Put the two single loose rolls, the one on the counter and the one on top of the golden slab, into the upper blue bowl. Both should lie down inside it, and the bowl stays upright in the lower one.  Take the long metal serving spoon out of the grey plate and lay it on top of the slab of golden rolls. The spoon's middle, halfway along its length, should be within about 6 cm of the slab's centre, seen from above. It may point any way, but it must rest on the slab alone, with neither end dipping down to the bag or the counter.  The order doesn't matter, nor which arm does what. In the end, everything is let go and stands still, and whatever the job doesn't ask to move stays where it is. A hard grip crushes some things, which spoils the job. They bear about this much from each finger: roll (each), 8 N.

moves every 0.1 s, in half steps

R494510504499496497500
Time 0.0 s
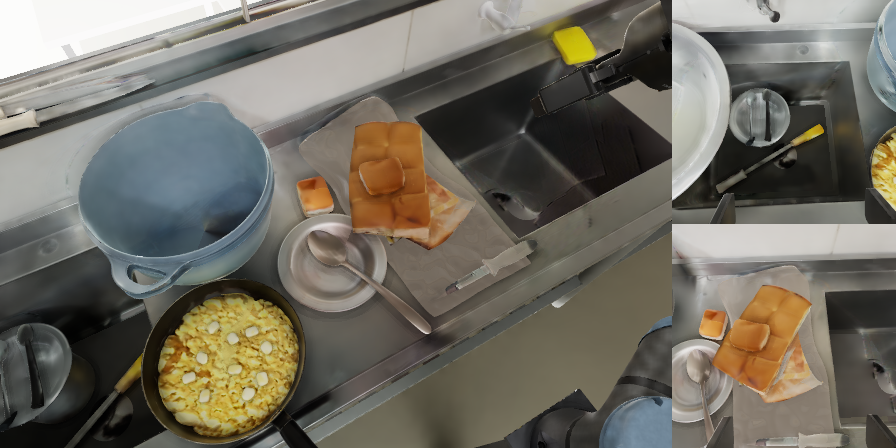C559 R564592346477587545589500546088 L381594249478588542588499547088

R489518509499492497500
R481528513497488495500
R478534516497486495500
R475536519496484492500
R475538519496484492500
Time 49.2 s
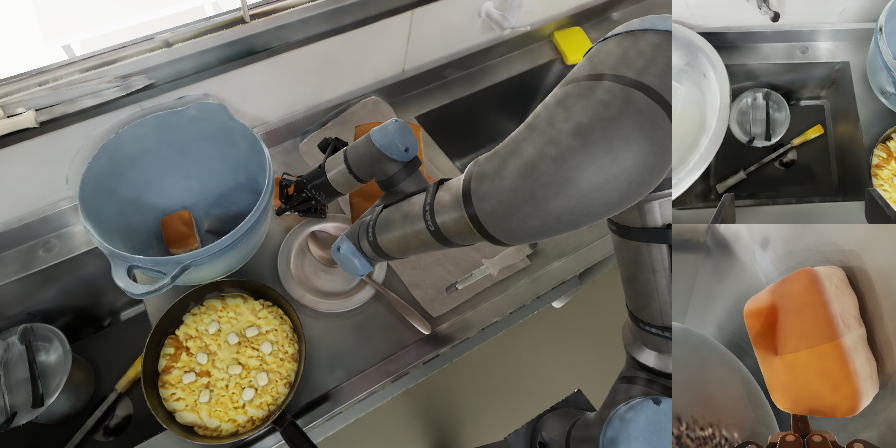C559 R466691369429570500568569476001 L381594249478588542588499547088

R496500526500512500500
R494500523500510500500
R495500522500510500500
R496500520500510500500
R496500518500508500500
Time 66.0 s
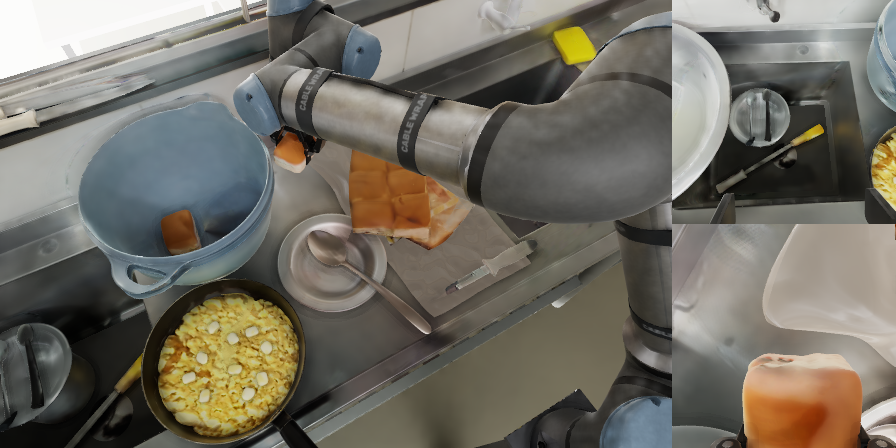C559 R475671389494599485591500459060 L381594249478588542588499547088

R511452510
R512452508
R512452508
R510462508
R508462507
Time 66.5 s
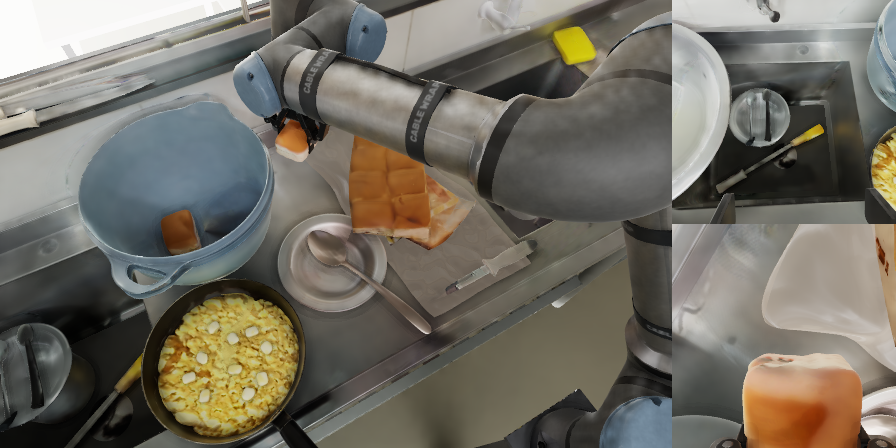C559 R477664390494599485591500459060 L381594249478588542588499547088

R506462506
R507458504
R507454504
R507452504
R506450506
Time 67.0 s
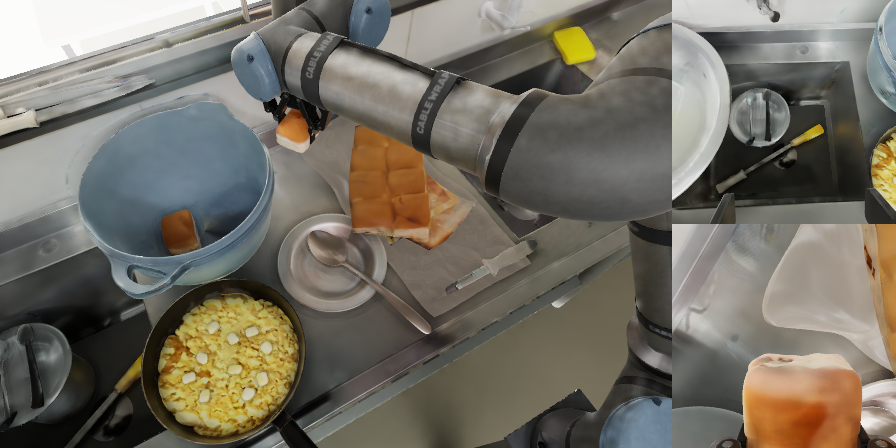C559 R477658391494599485591500459060 L381594249478588542588499547088

R506450506
R507460504
R503460503501498498500
R502458501501496498500
R498456499503494499500
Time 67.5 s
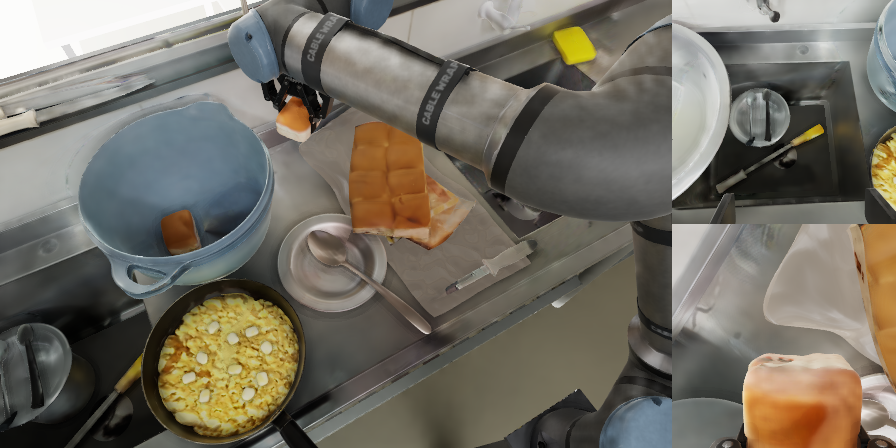C559 R478651392494599485591500459060 L381594249478588542588499547088

R497452497503492499500
R497462497503494499500
R494462494503494499500
R490462492501492498500
R489462490501492498500
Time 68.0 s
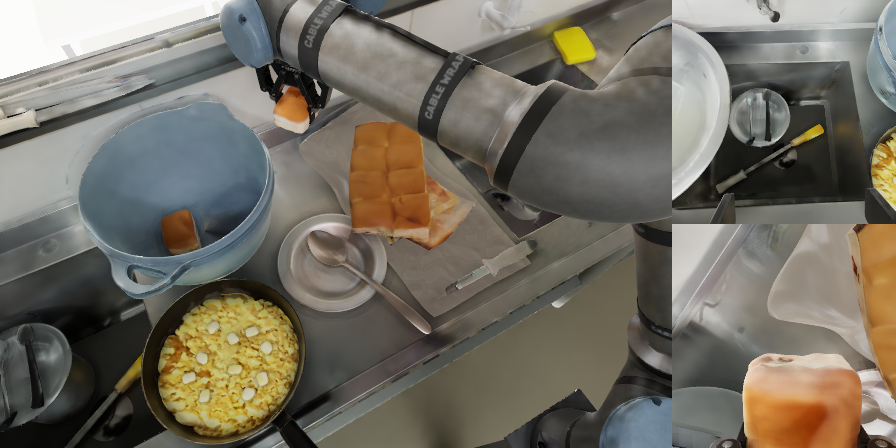C559 R478645391495599486593499462060 L381594249478588542588499547088

R483462486501492498500
R480464483503490499500
R480470483503492499500
R477472482503490499500
R473472479503490499500
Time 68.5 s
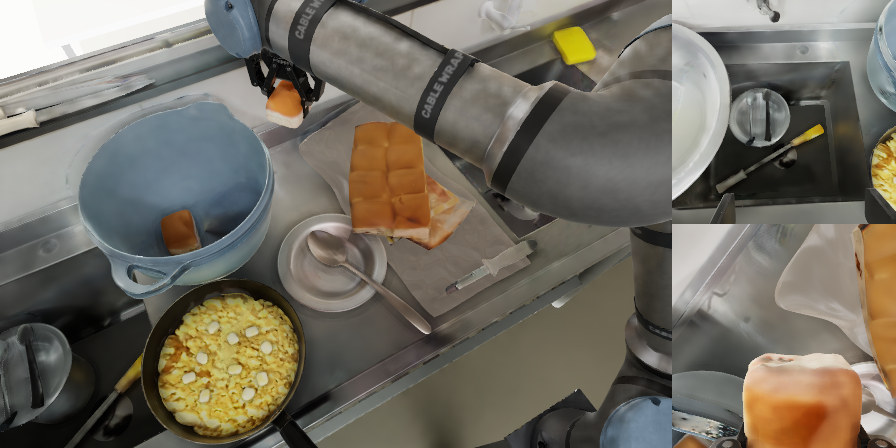C559 R475640389496599487594499467060 L381594249478588542588499547088

R471474478503490497500
R468478475501490496500
R465482472501490496500
R463488471501488496500
R461494470501488496500
